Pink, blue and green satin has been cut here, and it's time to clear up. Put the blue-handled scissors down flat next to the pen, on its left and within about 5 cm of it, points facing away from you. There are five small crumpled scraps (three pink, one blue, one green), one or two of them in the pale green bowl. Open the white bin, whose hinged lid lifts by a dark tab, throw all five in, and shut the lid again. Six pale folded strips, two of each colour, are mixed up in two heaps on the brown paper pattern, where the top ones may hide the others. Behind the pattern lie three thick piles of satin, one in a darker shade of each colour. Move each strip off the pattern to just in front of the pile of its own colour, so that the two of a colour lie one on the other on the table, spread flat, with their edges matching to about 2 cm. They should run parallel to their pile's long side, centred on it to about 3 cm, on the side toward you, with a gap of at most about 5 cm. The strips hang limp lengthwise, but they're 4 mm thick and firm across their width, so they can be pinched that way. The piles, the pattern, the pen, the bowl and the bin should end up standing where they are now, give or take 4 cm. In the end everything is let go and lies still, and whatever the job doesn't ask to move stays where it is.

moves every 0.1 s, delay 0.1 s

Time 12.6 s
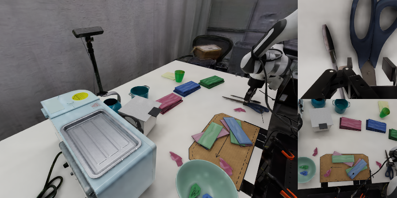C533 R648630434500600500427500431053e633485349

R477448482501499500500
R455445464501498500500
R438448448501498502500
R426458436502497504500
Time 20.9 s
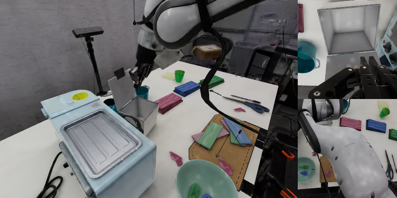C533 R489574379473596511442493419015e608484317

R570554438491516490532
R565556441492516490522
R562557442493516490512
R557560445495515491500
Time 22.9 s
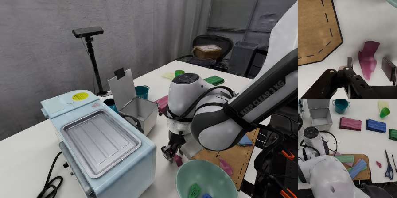C533 R525631341503600501418503443053e604487308

R503507498499501503500
R503506498498501503500
R503505498498501503500
R503504498498501503500
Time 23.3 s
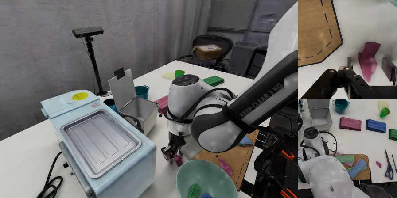C533 R525632341503600501418503443053e603487308

R503504499499501503500
R503504499499501503500
R504503499
R505503499
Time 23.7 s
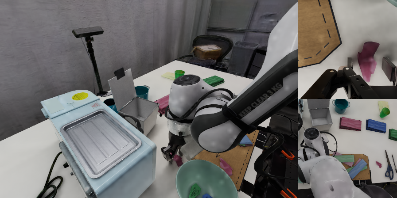C533 R525632341501600501417502444053e603487308

R505503499
R505503499
R506499498
R507495498
R507496498
R507497498
R507497498499499501460
R507497498499499501460
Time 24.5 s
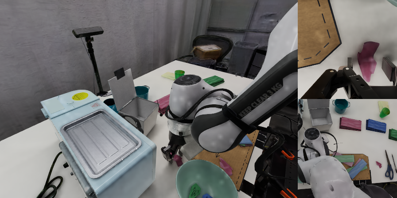C533 R525632341501600501417501444051e603487308

R508498498499499501460
R509499499499499500461
R509500499499499500469
R508500499499499500469
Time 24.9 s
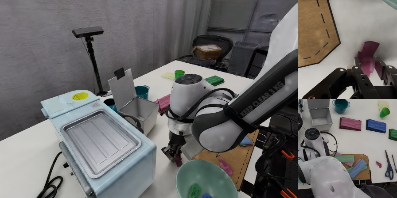C533 R525632341500600500417500444030e604487308

R506500499499499500469
R504500499
R503500499
hold
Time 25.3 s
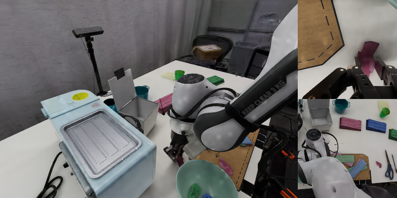C533 R526632341500600500417500444030e604486308

hold
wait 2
R499490499
R499480499
R492458508501500501490
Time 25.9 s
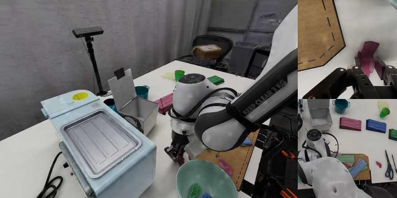C533 R527632341500600500418500443030e605485309

R486437516501500502490
R477423532502500502490
R470417544503500503490
R463421554504500504490
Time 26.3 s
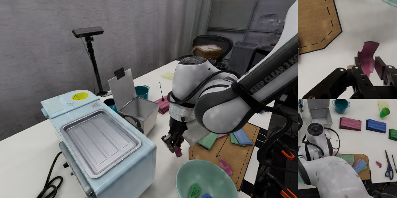C533 R522617345496600499417496444030e611481309

R459428560504499504490
R454439566505499503490
R449446569506499503490
R444462571506500502490
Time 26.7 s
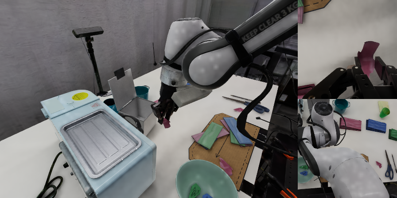C533 R511596361487599501418490444030e614479313

R439477572506500501490
R443506561505500500490
R446529549503499499490
R458544530
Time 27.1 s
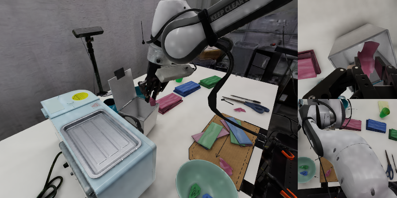C533 R498588380483598506418489444030e608485318

R467549518
R476539509
R482528505
R484513504
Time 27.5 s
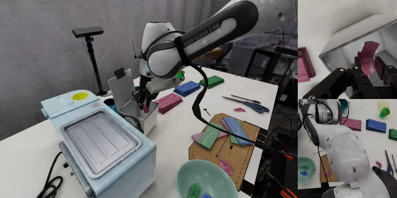C533 R493602385485599506418491443030e598496323

R486503504
R487497504
R488496504
R489497504
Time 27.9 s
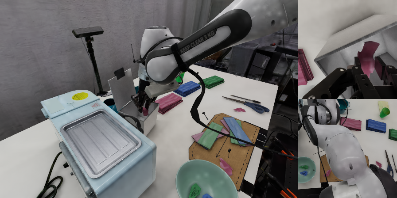C533 R492605385485599506418491443030e596498323

R490499503
R493501503
R497502502
hold
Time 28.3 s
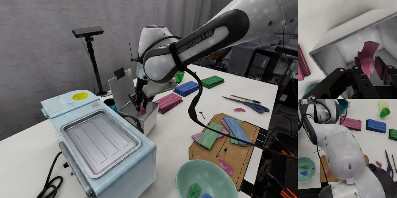C533 R489604386484598507419491442030e596499323

hold
R502499500
R502498499
R502498499
R502499499
R502499499
R502499499
R502499499
R502499499
R502499499
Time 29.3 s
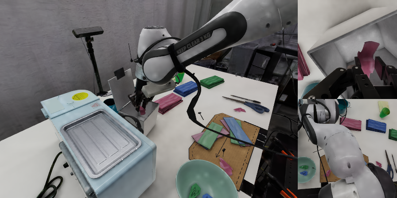C533 R489605386484598507419491442030e595500324

R502498499
R501498499
R501498499
R501498499
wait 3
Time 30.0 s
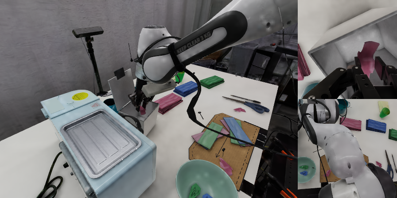C533 R489604386485599507419491442030e595500324

hold
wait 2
R501501500501501500531
R501500499501501500531
R501500499501501500531
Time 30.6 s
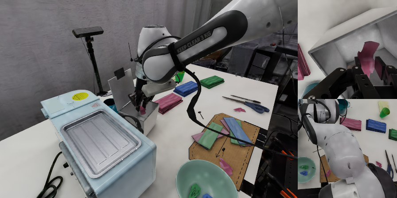C533 R489604386485599507419491443034e595500324

R501500499500500500522
R503490499500500500512
R504481500
R514465494500501500500
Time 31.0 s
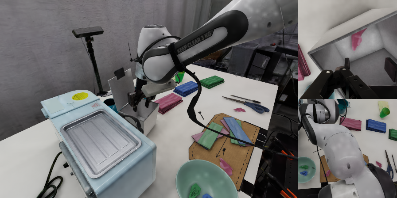C533 R489603386485599507418491443060e596499323

R523453487500502499500
R546458472499504498500
R565467459498507497500
R581486448497509496500
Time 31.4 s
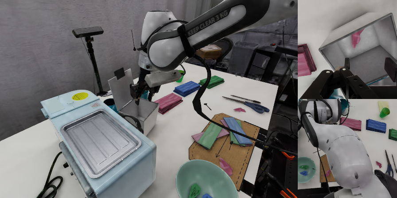C533 R494592383484599507416491446060e602491320

R589500443497511496500
R589511442497512497494
R588518443498513497494
R585522445498513498500
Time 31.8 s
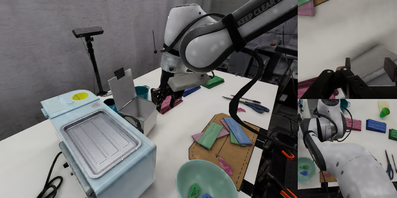C533 R517592367492600503410494457056e618477314

R582524447499514498500
R578527449499514499500
R575528451499513499500
R571532452500512500500
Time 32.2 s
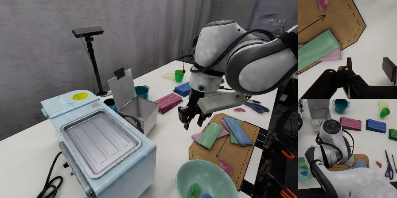C533 R542601350498600500404499472054e633470311

R566536454500511500500
R557542458501509501500
R549547462501507502500
R530546476502504502500
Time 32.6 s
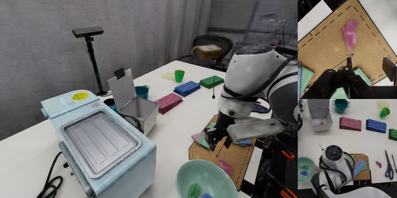C533 R564614336502600498401502483054e641468310

R514544487502502503500
R499535497502501503500
R491529502
R490522504502498502500
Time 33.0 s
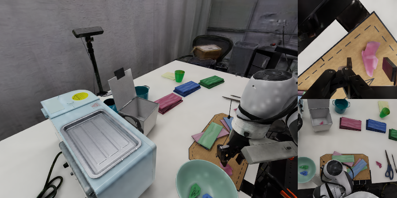C533 R572626330502600499401501488054e637469309

R492517504501498502500
R490511504501497502500
R489507504501497502500
R488504505501497503500
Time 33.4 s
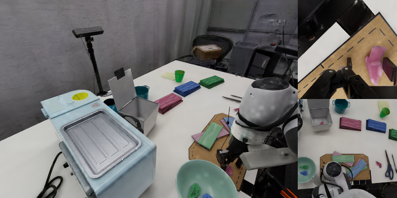C533 R573631329502600499401502489054e631470309

R488502505501497503500
R488502505501497503500
R488502505501497502500
R490502505
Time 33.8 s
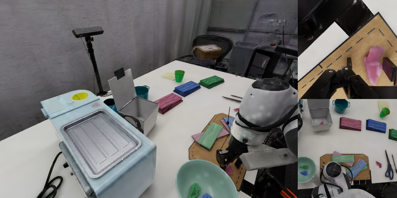C533 R573631329501600499401501488054e630471309

R492502505
R495502504
R498501503
hold
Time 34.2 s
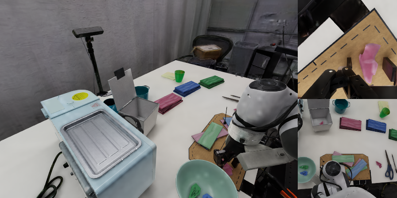C533 R570631331500600500401500486054e629471309

hold
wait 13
R502497499
R503496498
R503497498
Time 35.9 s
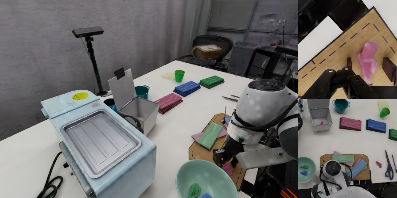C533 R570631331500600500401500486054e628471309

R504499499
R504500499500500500460
R503501499500500500460
R503501500500500500460
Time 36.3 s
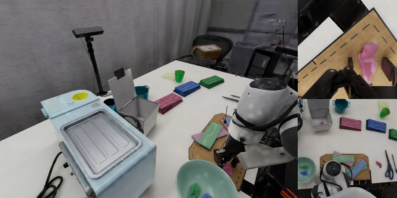C533 R570631330500600500401500486046e629471309

R502501500500500500460
R501501500500500500467
R501500500500500500468
R501500500500500500468
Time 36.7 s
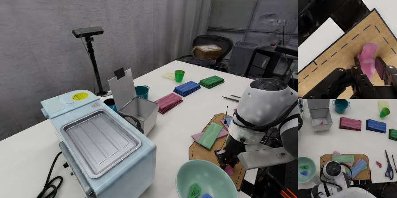C533 R571631330500600500401500486031e630471309

R501490500
R500479500
R488459509
R477442516501500500490
R459433528501500501490
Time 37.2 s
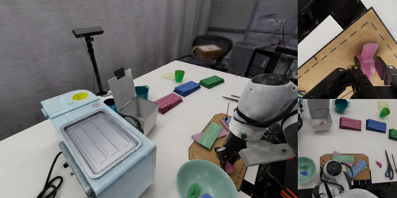C533 R569626331499600500401499485031e634470309

R447430538502500502490
R439437547502500502490
R435445552503498501490
R431454555504497500490
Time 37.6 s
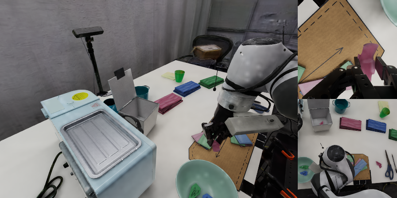C533 R554605340493600501401493485031e644467310

R427461556503497500490
R422469556503497500490
R419475557503496500490
R416483558503496499490
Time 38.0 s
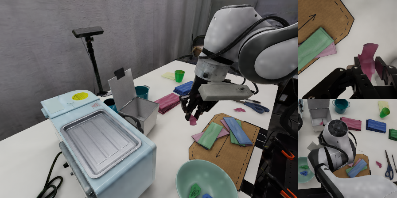C533 R534590356487599504402488482031e638469312

R413488558503496499490
R409499559503496499490
R406509559503497498490
R414531551502497498490
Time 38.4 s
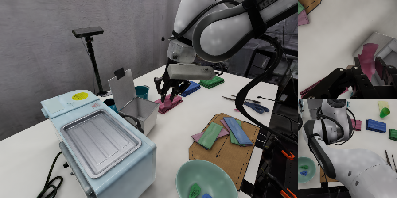C533 R515582370483598506403485480031e624474314

R422549543501497497490
R442560529500497497490
R459562518500498497490
R474552508499498497490
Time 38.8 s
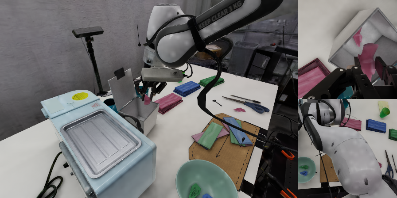C533 R495592384483598508404485478031e604489321

R482540503
R485524501
R487513501
R489508501
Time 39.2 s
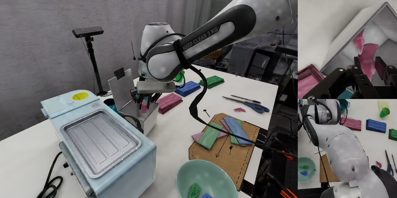C533 R492602386485599508403487478031e598496323

R489506501
R490508500
R491509499
R492509499
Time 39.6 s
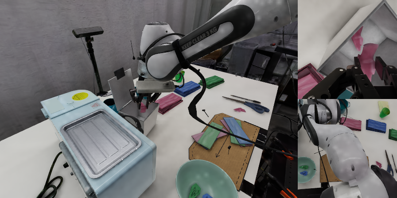C533 R491602386485599508404487477031e597497323

R494507500
R497504501
hold
R500498501
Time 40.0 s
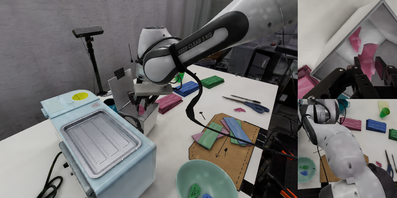C533 R489605386485599507404487477031e596499324

R501497500
R501498499
R502499498
R503499498
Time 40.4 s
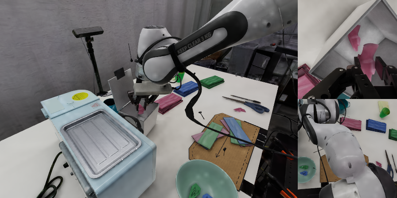C533 R489604386484598508404486476031e595499324

R503499498
R503499498
R503499498
R503499498
R503499498
R503499498
R503499498
R503499498
R503499498
R502499498
R502499499
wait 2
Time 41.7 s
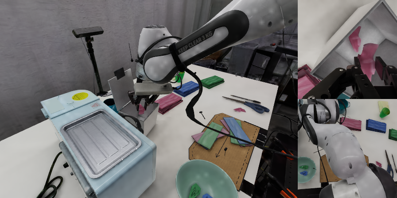C533 R489604386484599507404487477031e596499324

R500500500500500500529
R500500500501500500529
R499500500501500500529
R499499500501500500521
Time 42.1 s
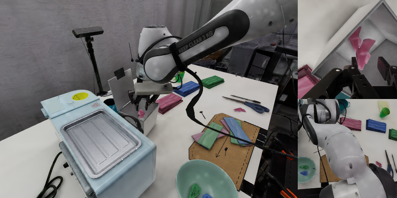C533 R489604386485599507404487477044e596499324

R501490500501500500511
R503480499
R515466501501499499500
R527456503501497499500
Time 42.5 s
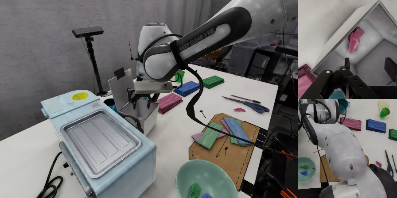C533 R489602385484598507404486476060e596498323

R554459510502492497500
R576466516504487496500
R594479519504482494500
R602489520504479494500
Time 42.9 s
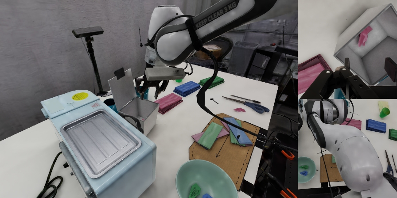C533 R501590388485599506406488469060e606488322

R603497521504476494500
R601502522505474495500
R598505523505472496500
R596507523505470496500
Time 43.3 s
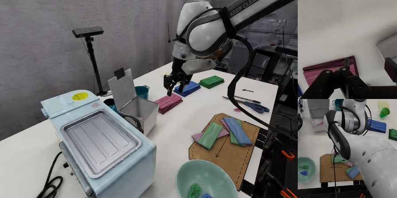C533 R531589394491600504415495447060e622477322

R594509524505469496500
R593510525504468497500
R591512526504468497500
R590514527504467497500
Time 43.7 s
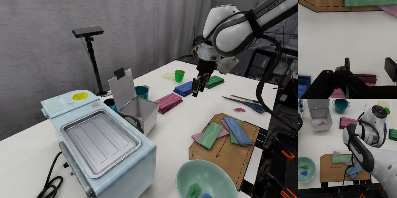C533 R560593400496600502435499424060e635471322

R589516528503468497500
R588518529503469498500
R587520530503471498500
R586523532503472499500
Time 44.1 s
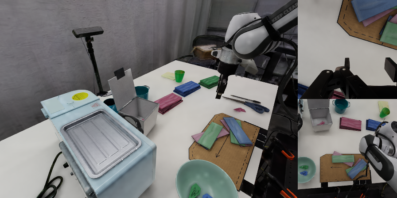C533 R588599405498600499462499408060e643469322

R585527532503474499500
R583530533502476499500
R575539534502481500500
R567547537503485500500
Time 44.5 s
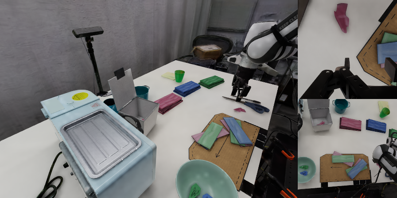C533 R614607411499600497487497401060e646470325

R547553533504491499500
R530556528504495498500
R514549522504497497500
R504540520504498497500
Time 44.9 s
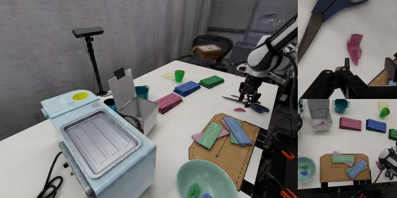C533 R629620414498600497496497400060e642473333

R501529521504499498500
R500520521504500499500
R502514521504500500500
R503510520504500500500
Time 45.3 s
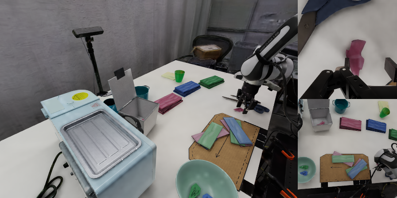C533 R629629414500600496498496400060e637477339

R503508520504501500500
R502507520504501499500
R502506520504501499500
R502507520504500499500
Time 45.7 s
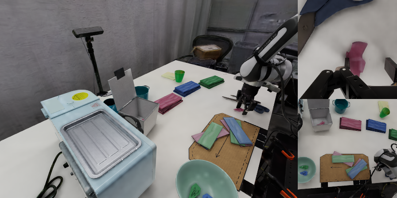C533 R629631414500600496498496400060e636478341

R502508518504500499500
R503508517504501499500
R503508516504501499500
R503508516504501499500
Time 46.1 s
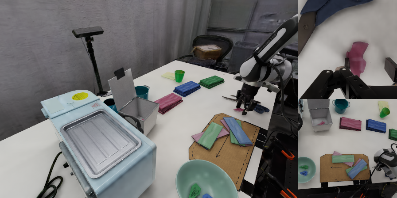C533 R629631414500600496498496400060e636478341

R503508516504500499500
R503508516504500499500
R503508516504500499500
R503507514
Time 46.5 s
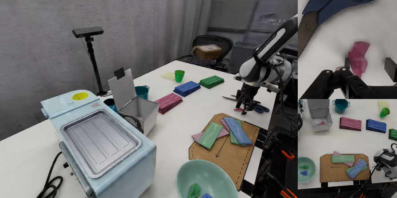C533 R629631415500600498498498400060e636479341

R502505511
R500501508
R500500500
hold
